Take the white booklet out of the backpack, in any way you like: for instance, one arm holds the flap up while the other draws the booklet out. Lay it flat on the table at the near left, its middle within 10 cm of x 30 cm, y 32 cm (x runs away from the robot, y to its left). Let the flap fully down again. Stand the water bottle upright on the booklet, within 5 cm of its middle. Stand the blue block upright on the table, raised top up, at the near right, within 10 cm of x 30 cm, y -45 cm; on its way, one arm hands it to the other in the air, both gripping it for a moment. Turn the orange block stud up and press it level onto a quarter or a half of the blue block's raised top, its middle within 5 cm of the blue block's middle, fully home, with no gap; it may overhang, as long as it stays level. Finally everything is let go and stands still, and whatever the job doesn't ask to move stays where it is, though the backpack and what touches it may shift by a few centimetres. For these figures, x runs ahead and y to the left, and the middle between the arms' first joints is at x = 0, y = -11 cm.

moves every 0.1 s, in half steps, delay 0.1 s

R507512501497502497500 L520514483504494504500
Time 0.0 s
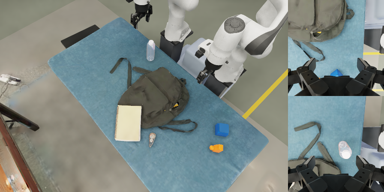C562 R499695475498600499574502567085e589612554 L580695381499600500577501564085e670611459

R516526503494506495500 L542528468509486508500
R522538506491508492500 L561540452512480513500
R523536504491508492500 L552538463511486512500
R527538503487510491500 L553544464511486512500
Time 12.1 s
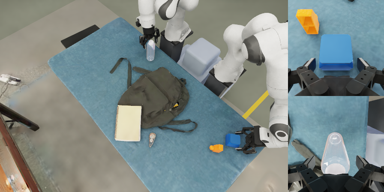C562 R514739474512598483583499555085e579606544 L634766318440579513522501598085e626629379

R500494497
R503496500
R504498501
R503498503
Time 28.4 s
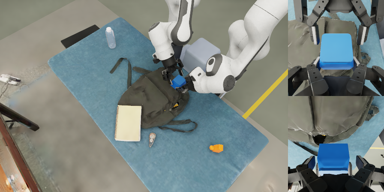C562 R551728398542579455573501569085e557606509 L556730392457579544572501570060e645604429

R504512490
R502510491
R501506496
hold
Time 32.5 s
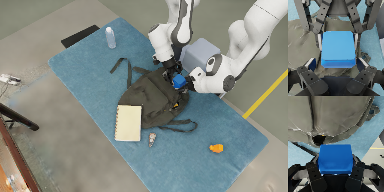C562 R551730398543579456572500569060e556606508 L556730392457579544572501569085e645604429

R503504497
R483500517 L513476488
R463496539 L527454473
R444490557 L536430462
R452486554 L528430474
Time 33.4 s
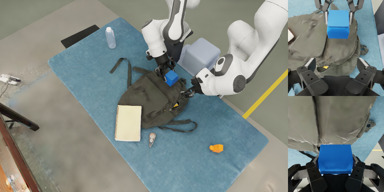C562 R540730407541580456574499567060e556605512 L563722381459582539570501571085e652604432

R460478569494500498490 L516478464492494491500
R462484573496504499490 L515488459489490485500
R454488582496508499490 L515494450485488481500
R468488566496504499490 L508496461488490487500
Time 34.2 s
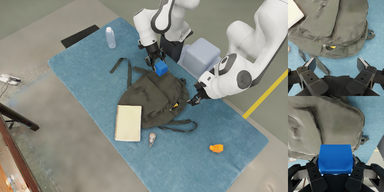C562 R524731426535581453581499559060e559604522 L569719365469592522562502578085e652604433

R467490567493506499490 L504518447489490479500
R464490570493506499490 L504522442487488478500
R459492579493508499490 L507522432486486474500
R471490563493504499490 L503520449490490481500
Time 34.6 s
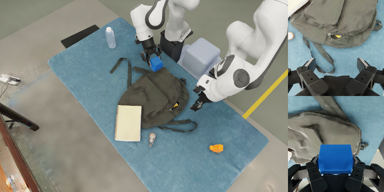C562 R518732436532580450584499554060e560603526 L571720357478596514557502582085e648603432

R468490566493506499490 L502520446490490481500
R467490567494506500490 L505520440487488478500
R459492576494508500490 L507520432486486474500
R471488560493504499490 L501518448490488481500
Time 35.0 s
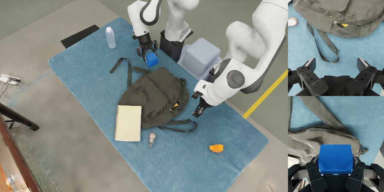C562 R512734444530581449587499549060e561603528 L573721350486599507553501585085e644603429

R470488561493506499490 L500518446492488479473
R466490566492506500490 L502522440490488478473
R459492576493508502490 L507522432489486474475
R472490558492506500490 L501520448493490481490
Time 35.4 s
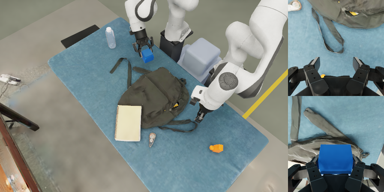C562 R506735453527581447590498544060e561603530 L575723341497600500548502588063e639604426

R470490561492506500490 L502520446493488481500
R468490563492506500490 L505520443494488476500
R459492573493508502490 L510520434491484471500
R469490556493506502490 L506516452496488478500
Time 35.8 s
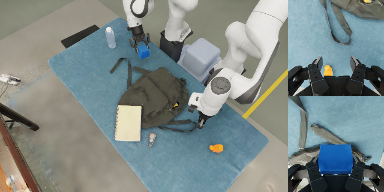C562 R498736464523581446593499537060e560603532 L577725332509599493542503591058e633606420

R469490558493506502490 L503518449496488478500
R467492561493506502490 L508520446496488475500
R459496570492508500490 L513522437494484471500
R469494556492506500490 L507520453496488478500
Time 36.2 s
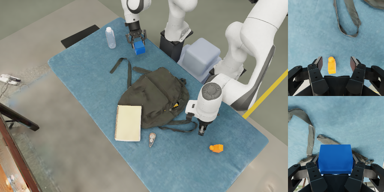C562 R493737472520581444595499532060e560603533 L578726325519598490538503593058e628607416

R465502557493506499490 L510530453497488476500
R462508560494506500490 L516538452497486473500
R453516568496508499490 L524544449495484469500
R453540565496506499490 L527558454495482466500
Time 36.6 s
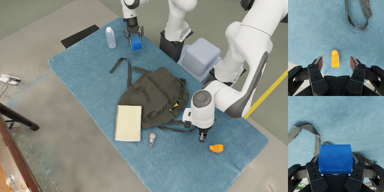C562 R487737482515580442597500525060e558603534 L581730317532594487531502595058e620611409

R454562558 L528568463494482465500
R459578546 L527572473495482466500
R466594526 L526576483497486470500
R471602509 L528578487497488473500
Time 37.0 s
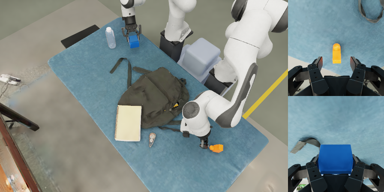C562 R483746491514580442597500524060e549604531 L586739312547587487524501597058e613617402

R476610500 L531578490497488476500
R477584496 L522556493499492483500
R477574493 L512532495499494489500
R475564489 L501510496500498494500
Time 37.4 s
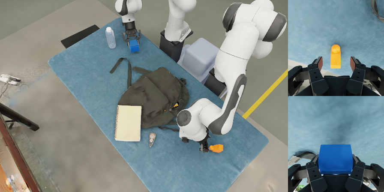C562 R483759492517580442597497524060e535608524 L590750311555583489520500598058e607623398

R477552487495502506490 L497498497
R478546489495502506490 L497494500
R480532490495502506490 L499496501
R478520491495502506490 L502498504
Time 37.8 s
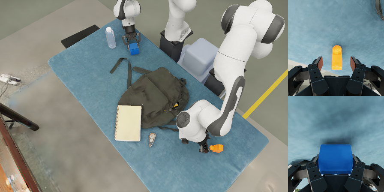C562 R483765492517580442597497524060e528611520 L590749310555583488520501598058e606624397

R477512490495502506490 L502500504
R478508491495502506490 L502502504
R480508490495502506525
R484508494496502504525
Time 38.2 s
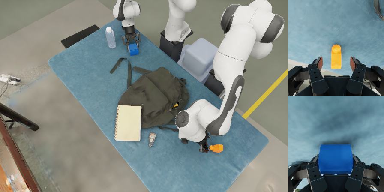C562 R482765491516579441597499524060e526612519 L590749311556582488520500598058e606624398

R490508496497502503525
R494504500499500501518
R497502500
hold
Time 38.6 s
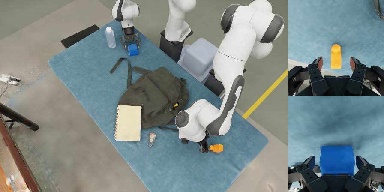C562 R480767491514579441597500524085e524613519 L590749311556582489519500598058e606624398

R501496499
R503494497
R503496497
R501496499
R501496499
R501496499
R501496499
R501496499
R497470516
R495446533
R491426546
R496404547503502500500
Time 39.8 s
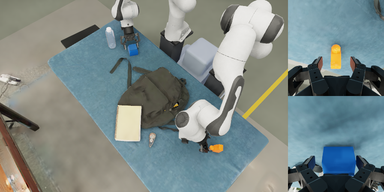C562 R479765493514579441597501524085e526612520 L590749311556582489519500598058e605624398

R501390541508502500500
R510390531510502501500
R518386519517500502500
R522388514521500503500
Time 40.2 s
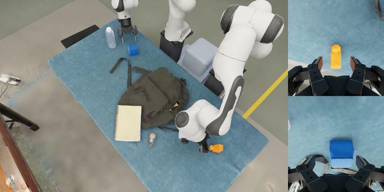C562 R475752499513582444597501524085e537607527 L590749311556582489519500598058e605624398

R523394513524502506500
R521396513527502508500
R519400514529502510500
R518408516529502510500
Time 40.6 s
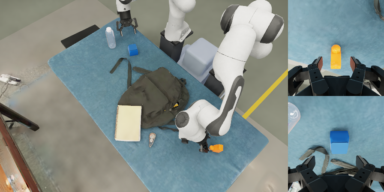C562 R475737499512587453597500525085e555604534 L590749311556582489519500598058e605624398

R519432514523502507500
R519444517520502504500
R520456520520502502500
R518462522520502502500
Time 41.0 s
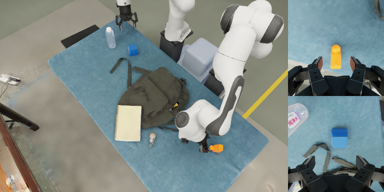C562 R476726499509592461597501524085e569604537 L590749311556582489519500598058e605624398

R515464519519502503500
R514466518517502502500
R511468518514502502500
R511472518514502502500
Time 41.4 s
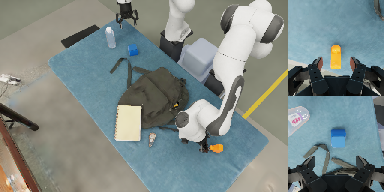C562 R477721500508594467597501525085e575605537 L590749311556582489519500598058e605624398

R508472518514502502500
R507472519514502502500
R505474518513502501500
R505480518513502501500
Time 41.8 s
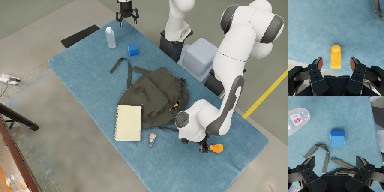C562 R477718500507595469597501525085e578605537 L590749311556582489519500598058e605624398

R505484518510502501500
R507490517510504501500
R507492517508504500500
R507492517508502500500
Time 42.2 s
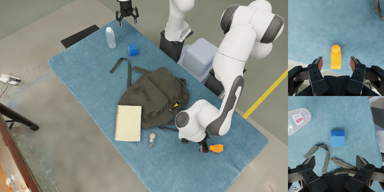C562 R477718500507595470597501524085e579605537 L590749311556582489519500598058e605624398

R507492517508502500500
R506492514507502501500
R505492510
R503496505
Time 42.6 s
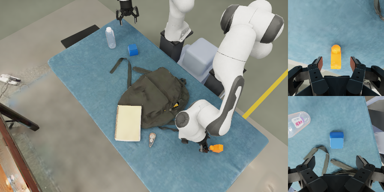C562 R477717502506596473597500524085e580606538 L590749311556582489519500598058e605624398

R503500503
R503504500
R503506500
R503506500
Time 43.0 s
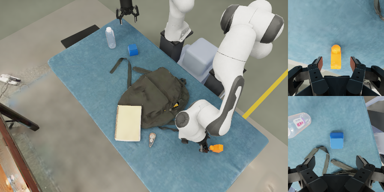C562 R477716502506596473597501523085e581606538 L590749311556582489519500598058e605624398

R501506501
hold
hold
hold
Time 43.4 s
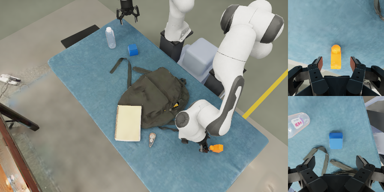C562 R478716502507596473597500523085e581606538 L590749311556582489519500598058e605624397

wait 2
L520522496
L538544491
L542548492501502499500
L550554491
L546550493
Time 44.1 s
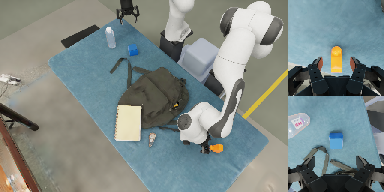C562 R478716502506596473597500523085e581606538 L594755310555583490518500598058e605626395

L541542493
L531526495498506496500
L527520494498506496500
L524516494497506497500
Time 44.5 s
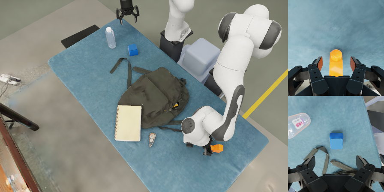C562 R478716502506596473597501523085e581606538 L598762309556583490518499598058e604628392

L524514494497506497500
L524514494497506497500
L524514497
L522514496
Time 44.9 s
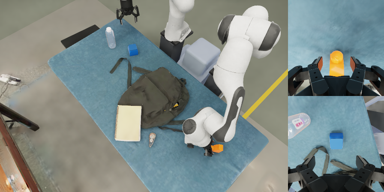C562 R478716502506596473597501523085e581606538 L600764309555583490519500598058e604629391

L521514497
L520512496
L515506498
L514502499
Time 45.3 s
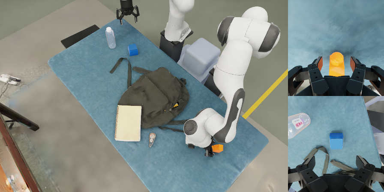C562 R478716502506596473597501523085e581606538 L601766308555583490519500598058e603630391

L511498499
L511498499
L511498499
L510498501
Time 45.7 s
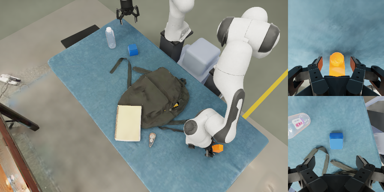C562 R478716502506596473597501523085e581606538 L602766308556582489521500598058e603630390

L507498501
L503496503
L500496503
L499494501
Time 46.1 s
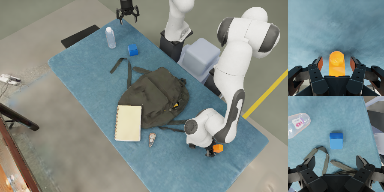C562 R478716502506596473597501524085e581606538 L603767308556582488521500598058e603630390

L499494501
L499494501
L499494501
L499494501
L499496501
L500496503
hold
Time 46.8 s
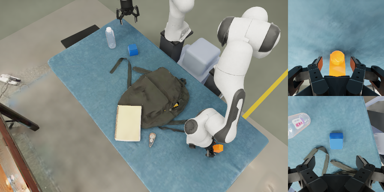C562 R478716502506596473597501524085e581606538 L603766308556582488521501598058e604630391

hold
hold
hold
hold
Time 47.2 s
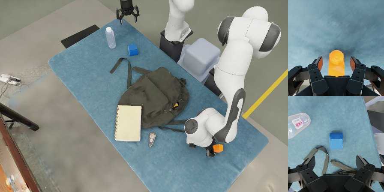C562 R478717502506596473597501524085e581606538 L603766308556582488521501598058e604630391

L499500499501500499460
L499500499501500499460
L500500500500500500460
L500500500501500499460
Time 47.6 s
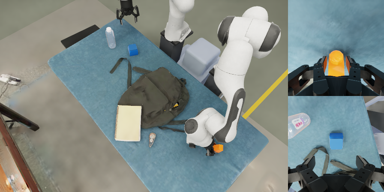C562 R478717502506596473597500524085e581606538 L603766308556582488521501598029e604630391

L500500500501498499471
L500500500501498499471
L500500500501500499471
hold
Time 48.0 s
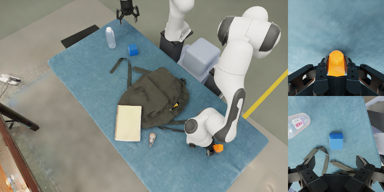C562 R478717502506596473597500524085e581606538 L603766308556582488521500598029e604630391

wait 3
L498502496
L498502496
L498456496
L500410497
L497366500502504507490
L497340503502508513490
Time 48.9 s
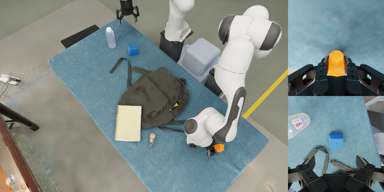C562 R478717502506596473597500524085e581606538 L602758307558581488520500598029e607626394

L489334522505514521490
L483344546509518529490
L470388575512520532490
L462428594512518529490
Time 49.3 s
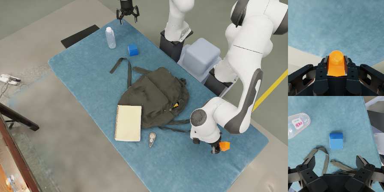C562 R478717502506596473597500524085e581606538 L599734307548586485527502596029e617615404

L452460605511518526490
L464486583510514519490
L459500579510514519490
L455506575510514522490
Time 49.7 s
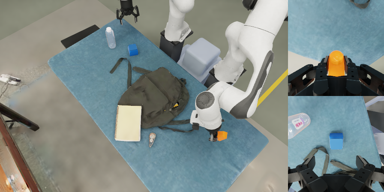C562 R478717502506596473597500524085e581606538 L592727319539591486534500594029e625609413

L447508581510516525490
L458506565507514519490
L456502571507514519490
L452500575507514522490
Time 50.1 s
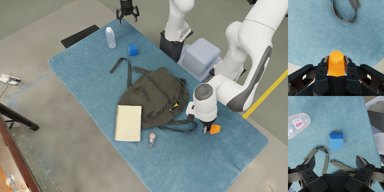C562 R477717502506596473597501524085e581606538 L585728328532594487539499592029e628607417

L444500584509516526490
L459498568507514522490
L460498569507514522490
L456498573508514524490
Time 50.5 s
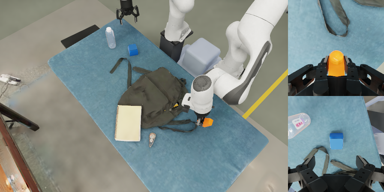C562 R477717502506596473597501524085e581606538 L578728338523597490545499589029e631606420

L447498581510516525490
L460498566507514519490
L459498568507514519490
L455498569508514521490
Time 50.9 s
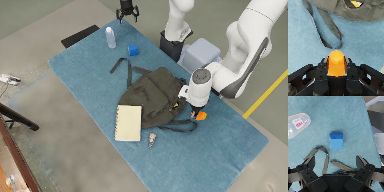C562 R477717502506596473597501524085e581606538 L571728346516598493550498587029e633605423

L447500578510516525490
L460500563507512519490
L460498566507512519490
L457498569508514521490
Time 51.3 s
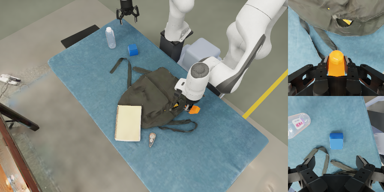C562 R477717502506596473597501524085e581606538 L564728356509600497555498583029e634604426

L448496577511516523490
L461496559507512519490
L460496560507512519490
L456498565508512521490
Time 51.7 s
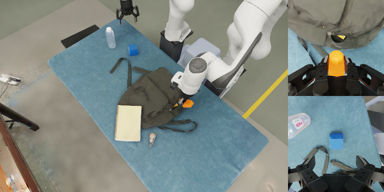C562 R477717502506596473597501524085e581606538 L557728366501600502560497580029e635604428

L449498575510514522490
L464498559507512519490
L462498560508512518490
L458496562510512519490
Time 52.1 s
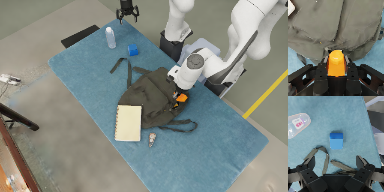C562 R477717502506596473597501524085e581606538 L549728376494599509566497575029e635604429

L450496571511514521490
L462498555505510518490
L461498556507510517490
L457500561508510518490
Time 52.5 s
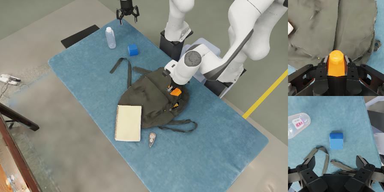C562 R477717502506596473597501524085e581606538 L542727386488598515570497571029e635604430

L450500568511514521490
L460502550507510517490
L459504549508510515490
L454506552508510515490
